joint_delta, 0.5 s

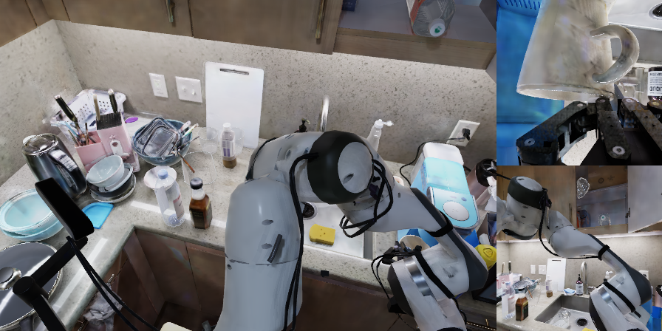R joints 20 43 -59 -141 134 102 -147, 512 -269 155, 89 12 -45, -18 98 -9, 9. Camera -107 -10 977, 67 23 -70, 33 -95 0

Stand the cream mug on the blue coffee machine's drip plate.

R482542506541506488522491
